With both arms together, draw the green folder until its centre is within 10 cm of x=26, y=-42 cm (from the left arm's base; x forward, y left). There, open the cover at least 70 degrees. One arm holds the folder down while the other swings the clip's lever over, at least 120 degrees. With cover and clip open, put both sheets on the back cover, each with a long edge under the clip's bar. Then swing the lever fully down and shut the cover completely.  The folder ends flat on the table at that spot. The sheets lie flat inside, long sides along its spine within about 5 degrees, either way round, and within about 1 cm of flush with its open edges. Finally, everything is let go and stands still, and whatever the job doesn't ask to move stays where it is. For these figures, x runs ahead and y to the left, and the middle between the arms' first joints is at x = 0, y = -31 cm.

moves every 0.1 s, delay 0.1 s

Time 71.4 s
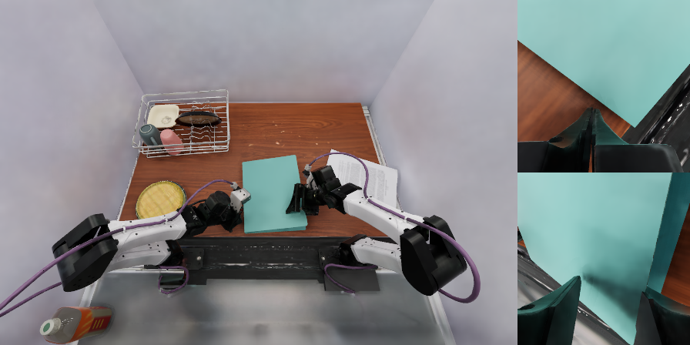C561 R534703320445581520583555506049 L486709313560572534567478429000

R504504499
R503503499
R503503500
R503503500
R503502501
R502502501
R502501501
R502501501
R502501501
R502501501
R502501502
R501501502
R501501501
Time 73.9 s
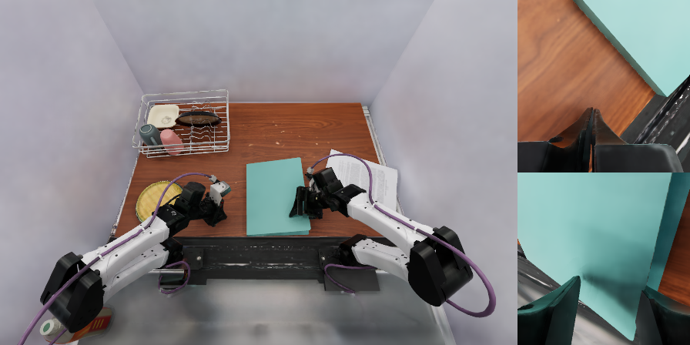C561 R537701315453586519588548503050 L471703318563569536571469437000

R435397512499509532500 L492440555490487475500
R423391515500510533506 L496438550488485477500
R418392515500511531500 L501435543487484479500
R410397511499509529500 L513427533491487481500
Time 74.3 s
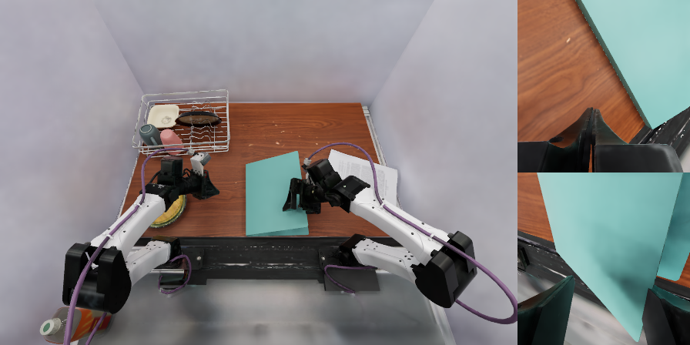C561 R529685317450584523587550504061 L464687337566560545575451455000

R406404508497508527500 L520425527492489484500
R400415503495506527500 L520438518494493487500
R396421500494505527500 L520449513495496490500
R398432496493504527500 L516469507497499493500
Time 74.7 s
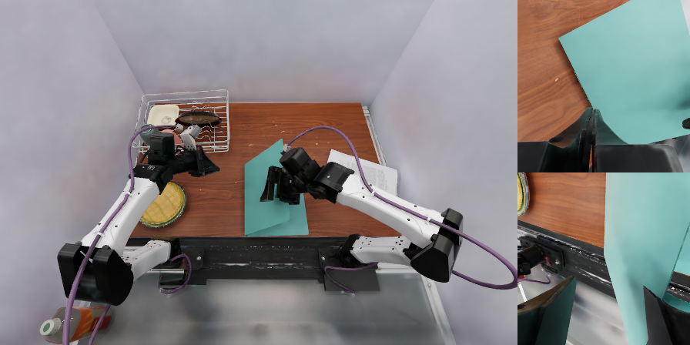C561 R508669319448581528585552508060 L467665348568551553572441464000

R402438494492503527500 L512482503498501496500
R415445493491502527500 L509491501498502497500
R424447492490501528500 L508493501498502498500
R439447492489501528500 L508493501
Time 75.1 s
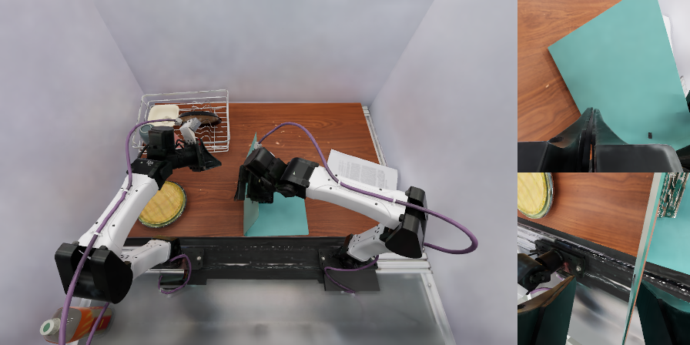C561 R489667318449581528586551511060 L469661349569550553571439465000

R449446492489501528500 L508492501
R456444493489501528500 L508492501
R459444493489502528500 L508492501
R460445493489502528500 L507493501
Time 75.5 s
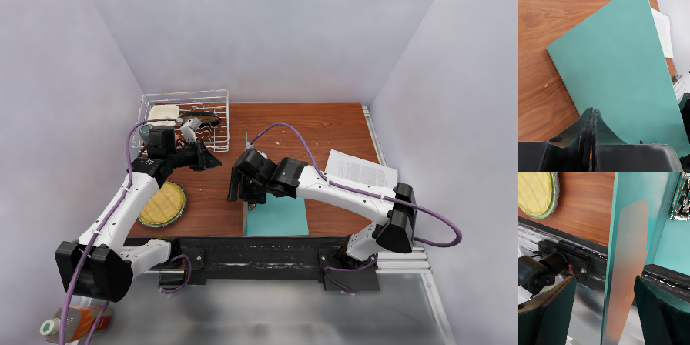C561 R484667318448581528585551511060 L469660349569550552571438466000

R461447492489501528500 L504496500
R461447492489501527500 L502498499
R461447492489501527500
R463449491489501526500 L501499499
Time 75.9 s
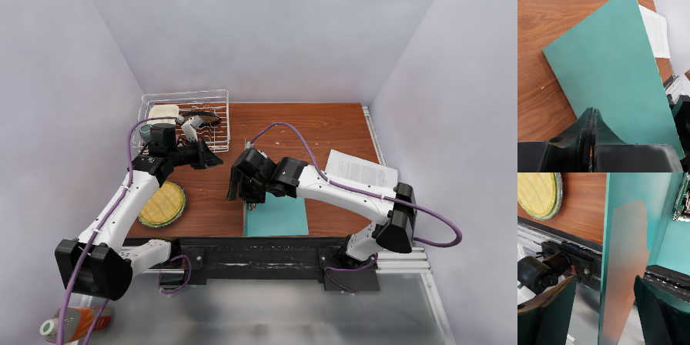C561 R483665318447580529584553510060 L470659350570549552570437465000

R468459490489499523500
R476472487489498518500
R483481487490498514500
R488486488491497510500
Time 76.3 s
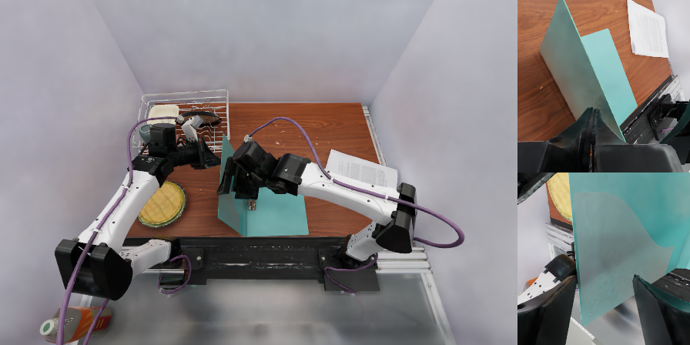C561 R477657319437572529576564507060 L471659349570549551569437465000

R493490490493497507500
R497494491495497504500
R499496493497497502500
R501498496
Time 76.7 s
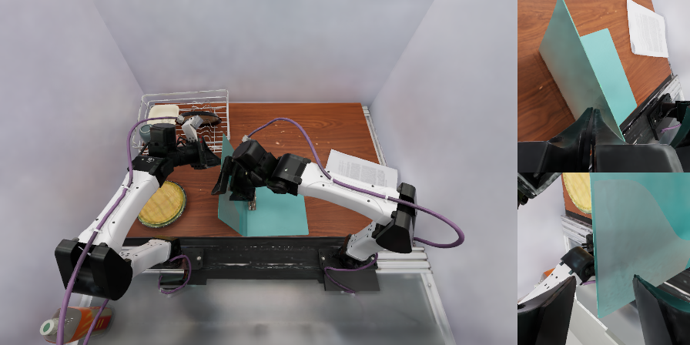C561 R474655316431569523571570504060 L471659349571549551569437465000

R502499498
R503499499
R503499500
R503500501
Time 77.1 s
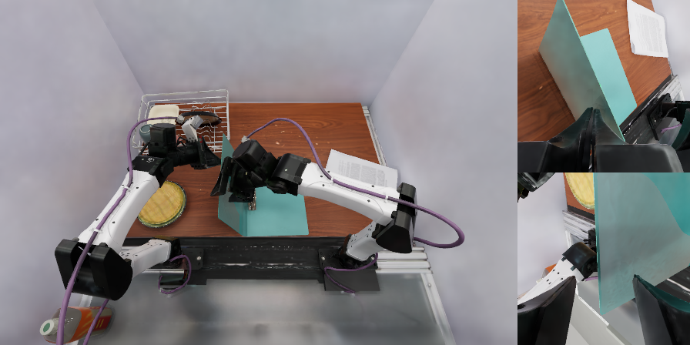C561 R474654315430569521571571504060 L471659349571549551569437465000

R502501501
R502502501
R502503501
R502503501
R502503501
R501503501
R506503501501498499500
R510503500501496500500
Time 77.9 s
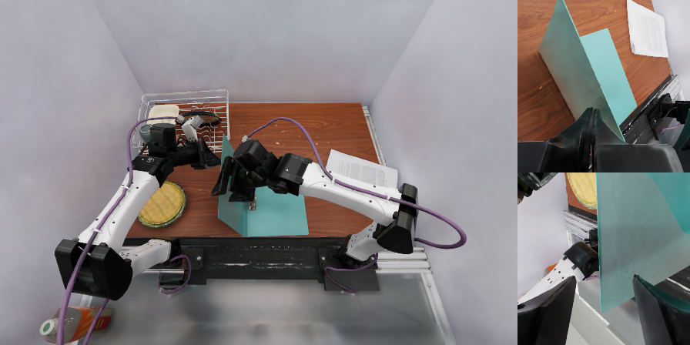C561 R474654315430568521570571504059 L471659349571549551569437465000

R525507505501494501500
R538512508501493501500
R551518520500496502500
R555517529501499504500
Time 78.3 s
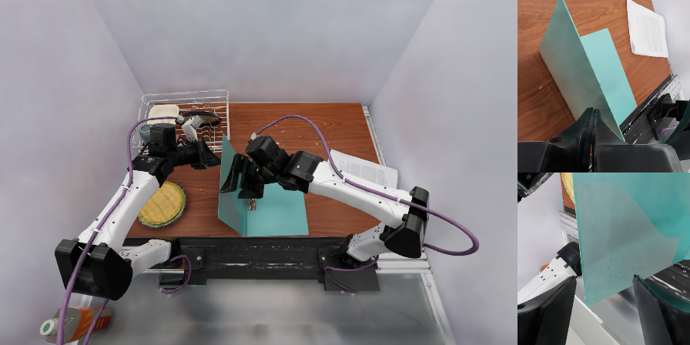C561 R483655319430568522570571506059 L471659349571549551569437465000

R544524540500511507500
R531531547499521509500
R509546546495532511500
R494556547492540514500
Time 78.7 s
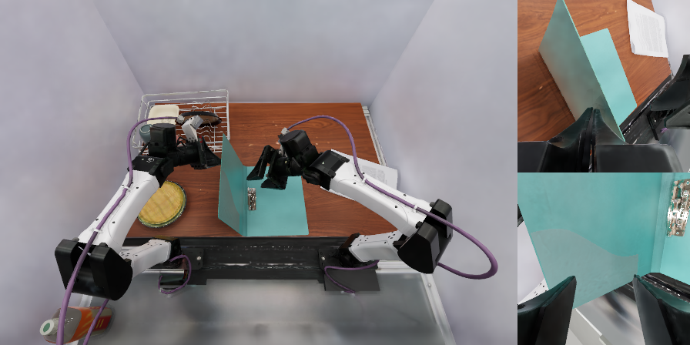C561 R499662332432566532568573495059 L471659349571549551569437465000

R487566541490542512493
R486573537488541510493
R485568526489532505493
R486560517491524502500
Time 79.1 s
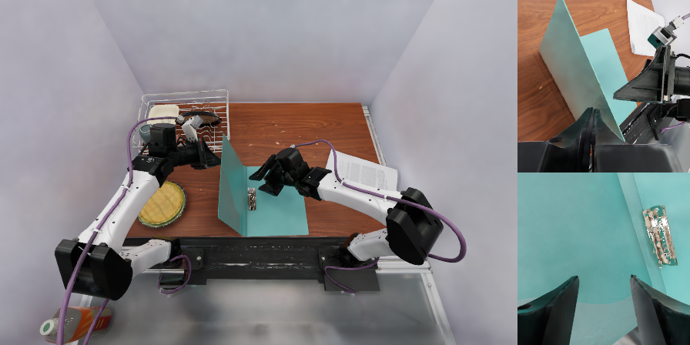C561 R498684341442568546558573464053 L471659349571549551569437465000

R482542511495515500500
R478532506497508499500
R478523504498504499500 L500500499
R477513506 L500500498501501500500
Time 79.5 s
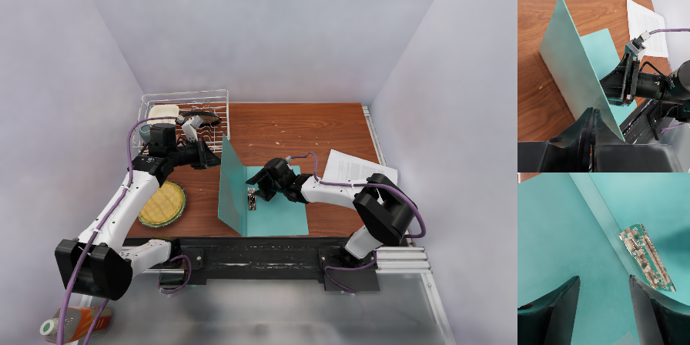C561 R494698343450573547555569452051 L471659349571549551569437465000

R476502509501502501500 L498501497501503500500
R477500509501502501500 L495502496501505500500
R478502507 L491502497501506501500
R481506505 L486503499502506501500
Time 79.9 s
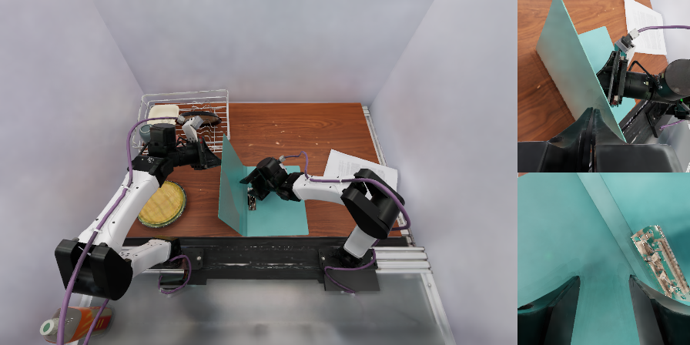C561 R488698345449572547554570453051 L471659348572549549568436464000

R484509503 L485502502502504502500
R486509502 L486501503502504501500
R488509501 L490499503502503501500
R491509500499502499500 L493498503502502500500
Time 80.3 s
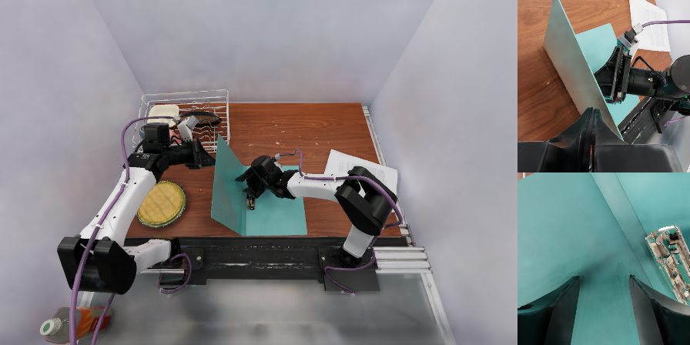C561 R484698347449571548554570453051 L466660350572550548568437463000

R493509498 L496498501
R494509498 L498497500
R495509498 L499497500
R495509498 L499498500
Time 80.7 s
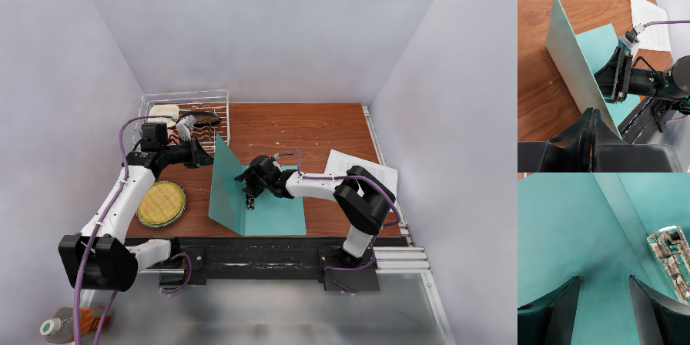C561 R483698347450571548553570453051 L465660350572550548568437463000

R495509498 L499498500
R495509498 L499498500
R496508497 L501498500
R497508496 L502497499
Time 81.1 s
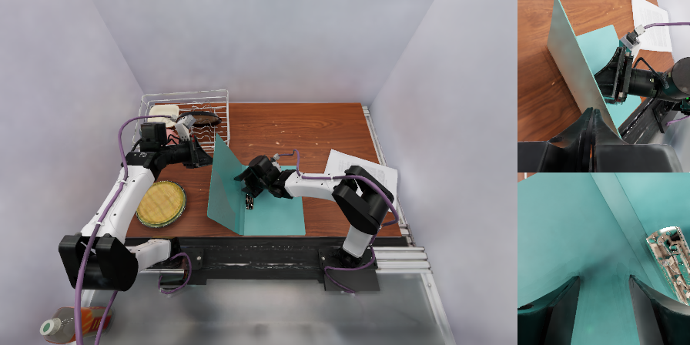C561 R483698347450572549552570451051 L464660350572550549569438463000

R497507496 L502498499
R498506496 L502499499
R499505495 L502499499
R499504495 L502500499
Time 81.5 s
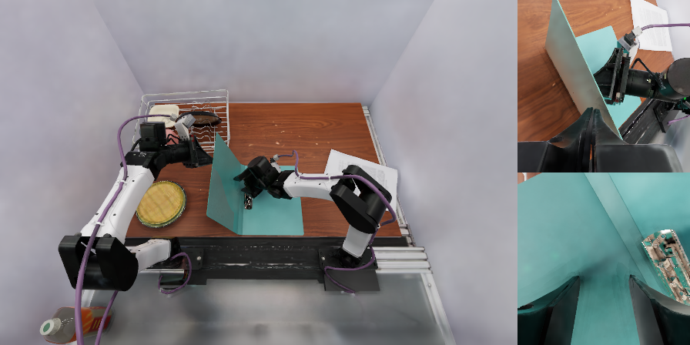C561 R482699348451571550552570451051 L464660351572549549568438461000

R499503495
R499503495
R499503495
R499503496
R499503496
R500503496
R500503496
R500502496
R500502496
R500502496
R500502496
R500502496
R500502496
R500502496
R500502496 L497504497502507501500
R500502496 L494508495504515502500
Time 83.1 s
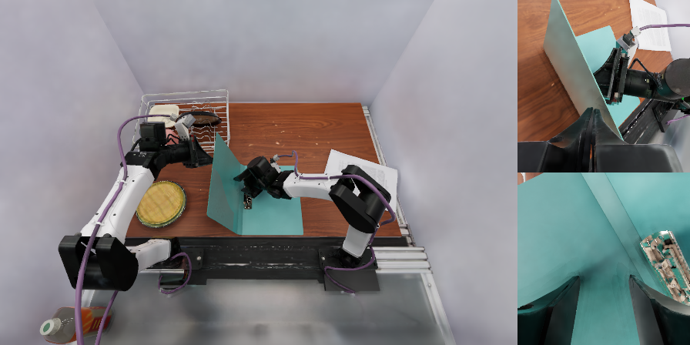C561 R482699348452572550552570451051 L464659350573549548568438461000

R500502496 L481514495506518504500
R500501498 L468518497507518505500
R502500500 L451526501510515506500
R504496506 L441532505511514507500
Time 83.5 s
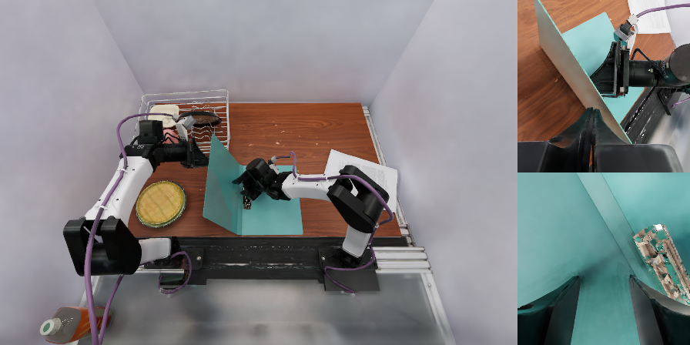C561 R481701345450573547554568452051 L462663350578549539563439452000

R507492511502504501500 L437542509511513509500
R507492510503504501500 L437548510510513509500
R511490506502503501500 L445553509509512509500
R515489502502503501500 L450555508508511508500
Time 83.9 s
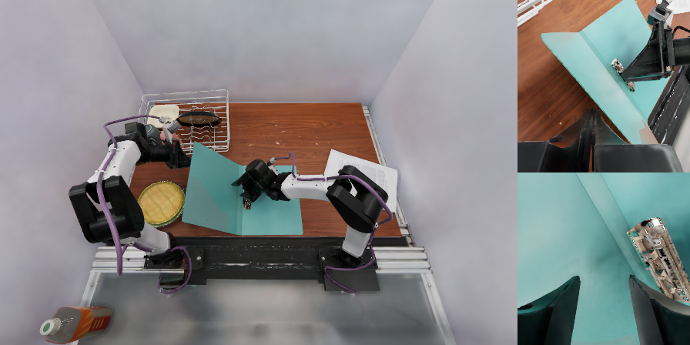C561 R481702343450574545556567451051 L443674356579550536561445443000

R523486497502503501500 L460552505506509507500
R529483492502503501500 L466548505505508506500
R531479491502504501500 L474543503503506505500
R530479491503504502500 L477539502502504505500
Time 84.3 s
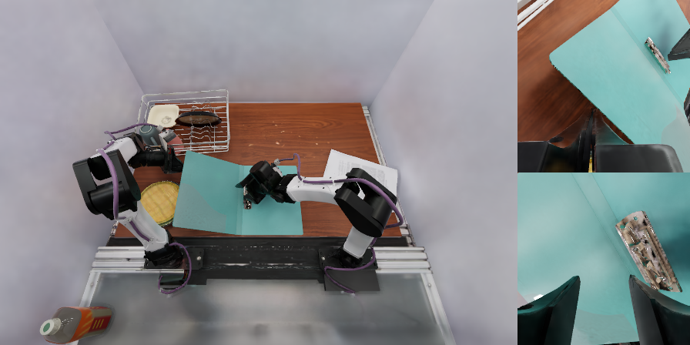C561 R485701341450575544556567451051 L432691360580551532558450436000

R529482491503505502500 L483535496500502504500
R529487490503507502500 L486531491499502504500
R525496485503508503500 L481521486497502503500
R521503481503510503500 L476515480494502502500
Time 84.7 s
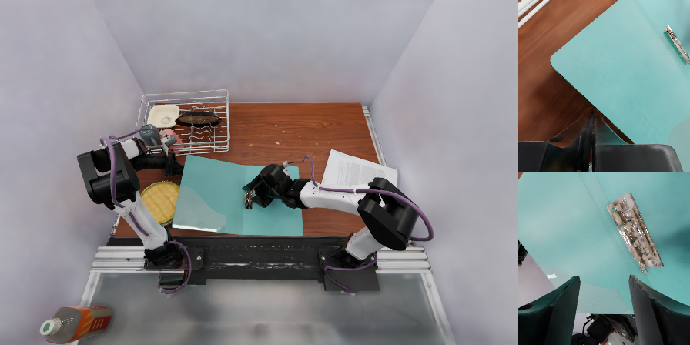C561 R493696335449573546555569452051 L428702362581551530556452433000

R515509478503509503500 L470505477492501500500
R508509478504508504500 L467495478491500500500
R502506489504507505500 L475475478491500500500
R497504497505507505500 L484462477490499500500
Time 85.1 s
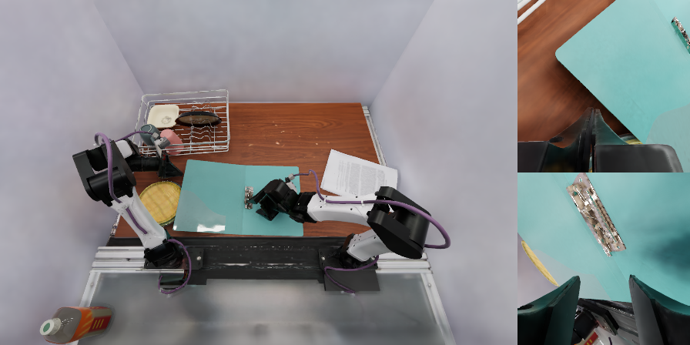C561 R498702324451575545556567451051 L421703361580551531556451434000

R492502509504507505500 L493459478489496502500
R490505514504506503500 L497458480489492504500
R493508515502506501500 L509469478486484506500
R494504516503506501500 L521483475481477507500
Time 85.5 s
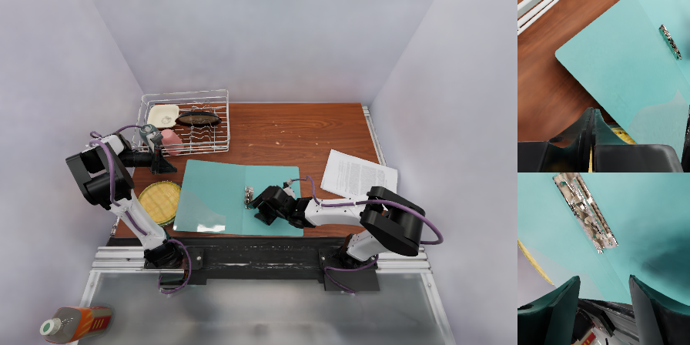C561 R496705322451574545556567451051 L419693360579552532559449438000

R493494517504506503500 L540501463473472505500
R493488517505506505500 L551510460469469504500
R493486517505506505500 L555515459468466504500
R494487516504506505500 L554516459468462505500
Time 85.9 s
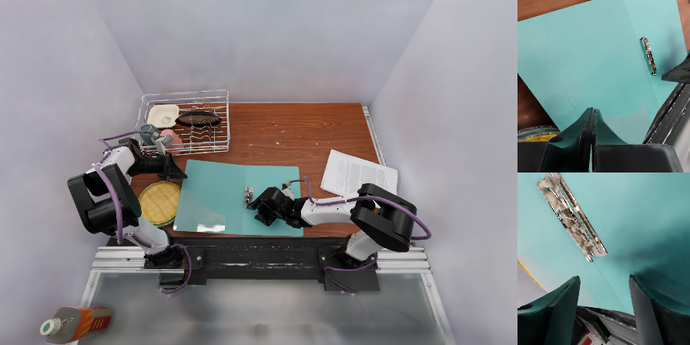C561 R496708322452576544557565450051 L435690349572560535570439463000

R495488516504507504500 L552517461470461506500
R495488515504506504500 L551518463471460506500
R496489514504506504500 L547519467473461506500
R498493510503504503500 L544520470475462506500
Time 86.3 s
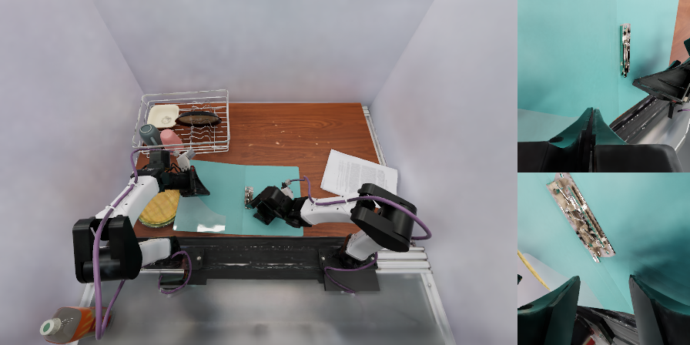C561 R494707324451574547555567451051 L457692333562571532576435496000

R500496506501503501500 L541520474478464506500
R500498503 L539519477480465506500
L538518481485470506500
L539516484489475505500
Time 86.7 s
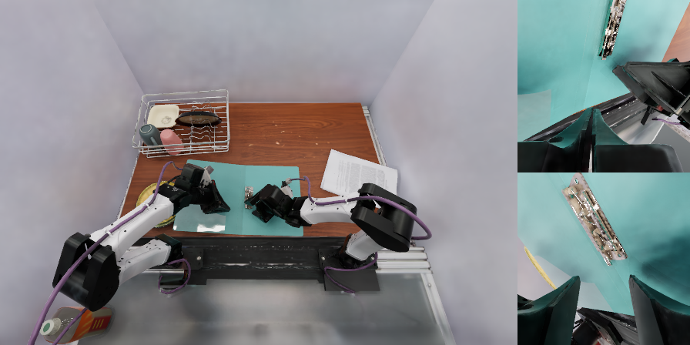C561 R493705326451572550552570450051 L477695319556580524576440524000

R503502498 L529522493495483504500
R503503498 L519529501500489503500
R503503498 L505534509503491504500
R502502498 L498536511505494505500
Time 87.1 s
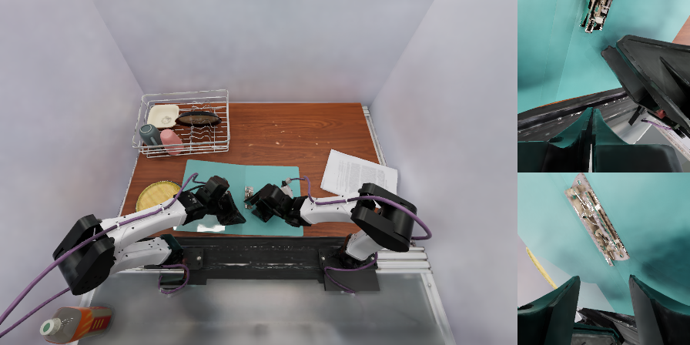C561 R493705326451572550552570450051 L489700311553583518575444535000

R502502498 L494530510505495505500
R501501498 L492526510505496505500
L490521510505495505500
L490519510505496505500
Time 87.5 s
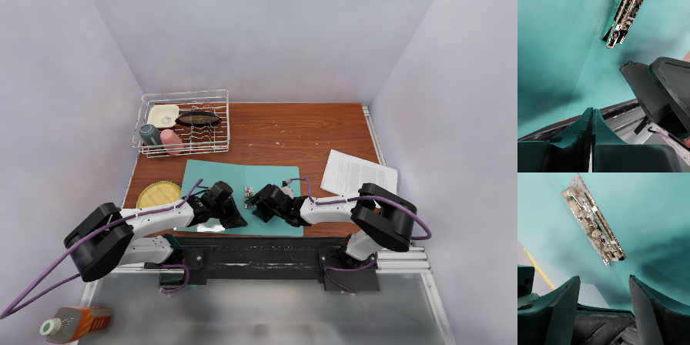C561 R494705326452573550552569450051 L490708311552583517575445537000

L488519508504496506500
L487518506503496507500
L487515506503496507500
L487513506504496507500
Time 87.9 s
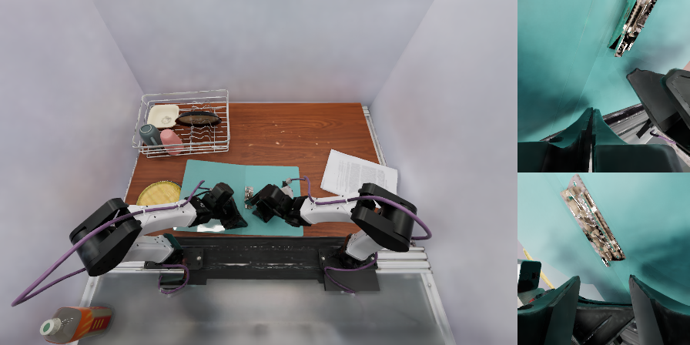C561 R494705326452573549552569450051 L490711311552584517575446537000

L487511507504496506500
L487511507504495506500
L486511507504495506500
L486511507504495506500
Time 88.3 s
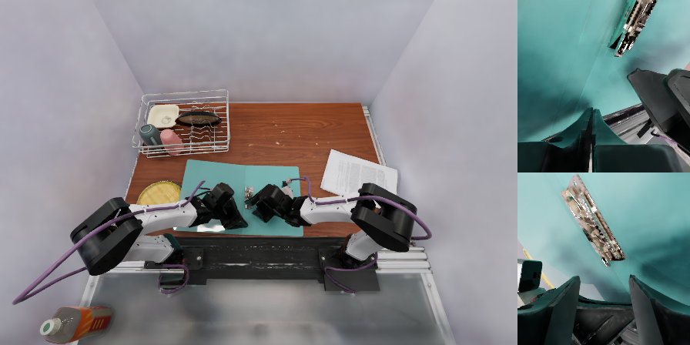C561 R494705326452573549552569450051 L490711311552584517576446537000

L487510507504496506500
L492505507503497504500
L495502506503498503500
L495503505502498503500
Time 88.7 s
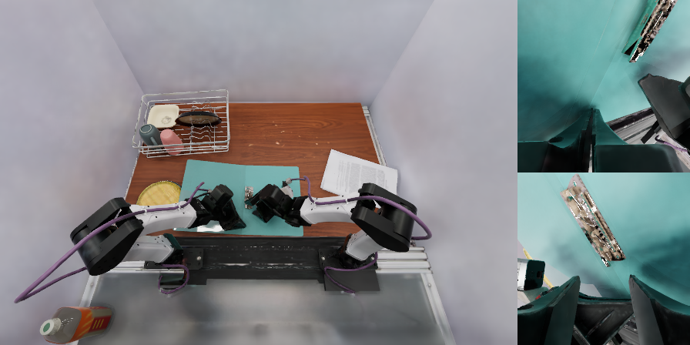C561 R494705326452573549552569450051 L488713311549585518576448538000

L495503505502498503500
L495502504502498503500
L495502504502498502500
L496502503
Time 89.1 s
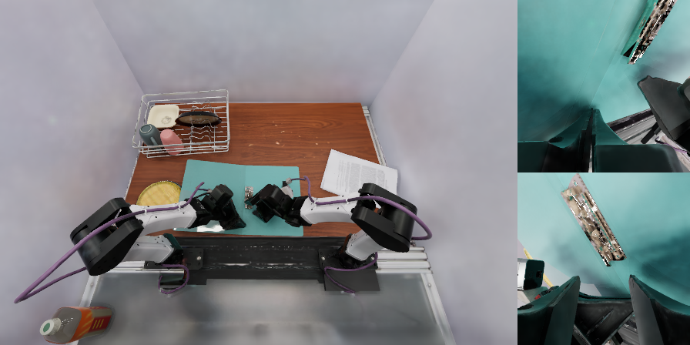C561 R494705326452573550552569450051 L488713311549585519576448538000

L497502501
L497502499
L497503499
L497502499
L498502498
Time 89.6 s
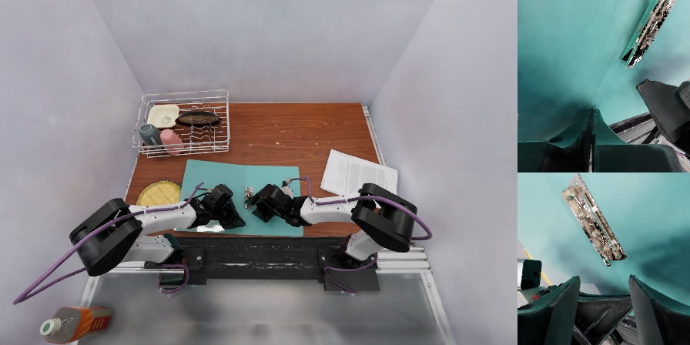C561 R494705326452572549552569450051 L488713312548585522576447537000

L498502498
L498502498
L498502498
L498502498
L498502498
R495502503501501501500 L499503499
R490503506501502502500 L500504500500501500500
R486507508501502502500 L500505499
R483513510 L499507499499501501500
R482511511 L499508499
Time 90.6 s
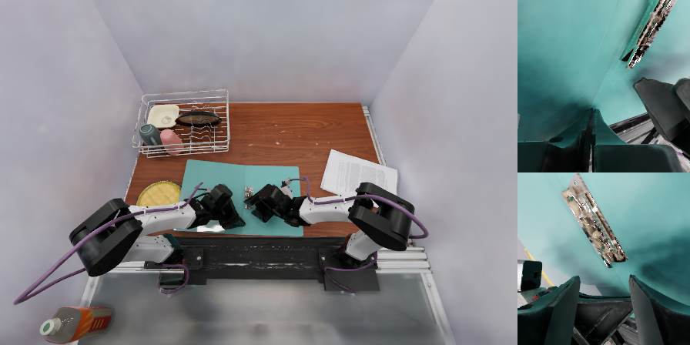C561 R493707326452573549552569449051 L487713312548585522576447538000

R480504512502501501500 L498509498
R483503511 L498508498
R485503511 L499507498
R488503509 L498507498
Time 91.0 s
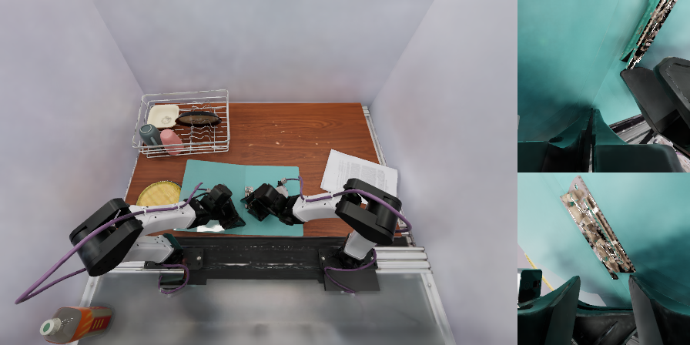C561 R489708329451572550550569449051 L488713312549584522575446538000

R491503508 L498508498
R494503506 L498508498
R495503506 L498508498499501503500
R496503505 L498507498
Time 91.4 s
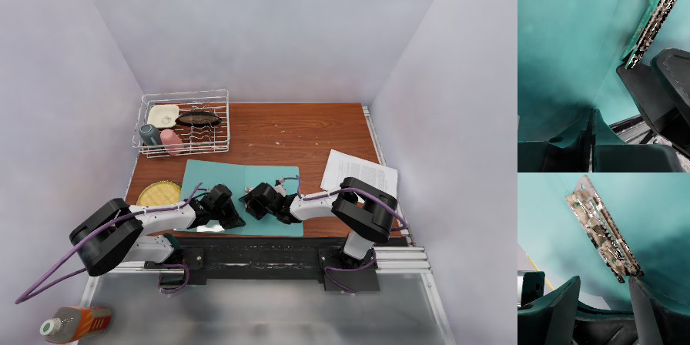C561 R488708330451572550550570449051 L488713312549584522575446538000

R496503505 L498507498
R499501504500501496500 L498507498
R503499503499501494500 L498507498
R503492504499501494500 L498507498
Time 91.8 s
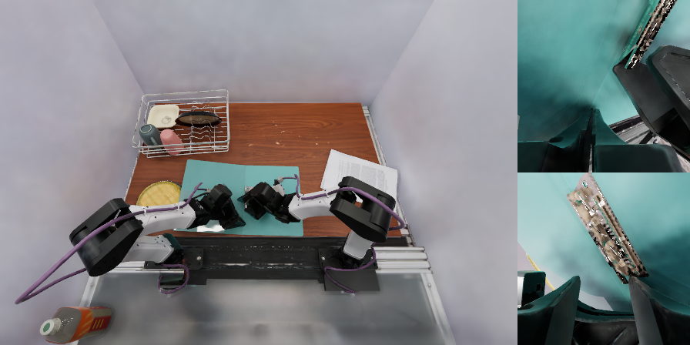C561 R486708330451572549551569448051 L488713312549584522575446538000

R503485505500500496500 L498507498
R497479510 L498507498
R492474515502499500500 L498507498
R488472525503498502500 L498507498
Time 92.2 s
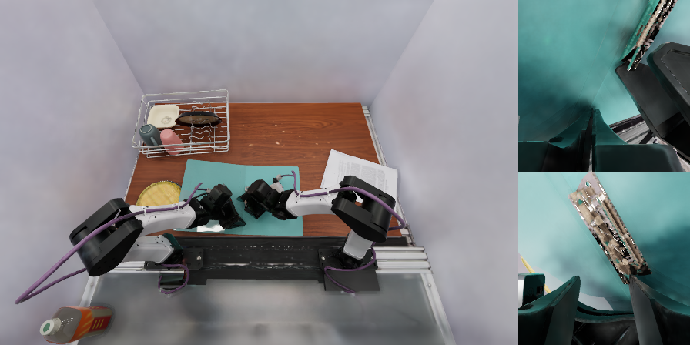C561 R486707330455576547554565447051 L488713312549584522575446538000

R486473531503498504500 L498507498
R489481535502497504500 L498507498
R491491536501496502500 L498507498
R495498535501496502500 L498507498
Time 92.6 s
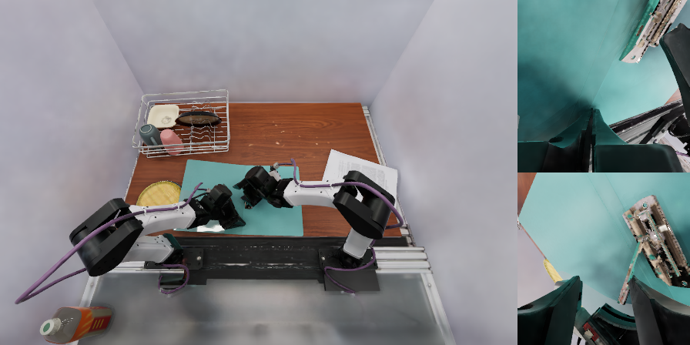C561 R482700340453573550552569449051 L488713312549584522575446538000

R498500535501497501500 L498507498
R500502529 L498507498
R501502526501499501500 L498507498
R501501517 L498507498
